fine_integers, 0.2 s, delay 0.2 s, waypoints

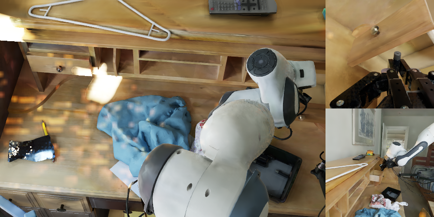R 646 -195 286, 43 -38 -82, 57 82 -8, 9. Camera -188 -26 1352, 54 14 -83, 26 -97 0
64625,-19547,28649,7305,24591,-3379,931

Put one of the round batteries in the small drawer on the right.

68713,-21958,26716,4478,24753,-3827,4
